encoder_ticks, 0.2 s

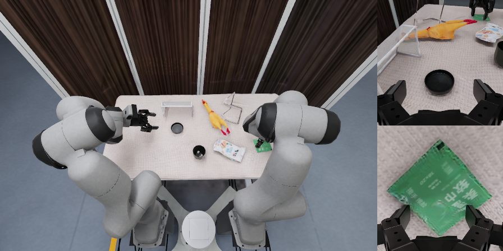R joints 1 19 -17 -147 19 164 46, 417 -391 16, -1 0 -100, -84 55 1, 72. L joints 57 19 -35 -136 -61 118 100, 484 247 148, 23 -86 -47, -97 -26 1, 85. Camera -126 37 1099, 52 2 -85, 1 -100 -1
2065,2263,1859,380,2265,3910,2569,72,2699,2260,1649,505,1350,3394,3184,85

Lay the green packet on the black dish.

2004,2265,1877,378,2250,3916,2443,72,2699,2260,1651,505,1349,3394,3185,85
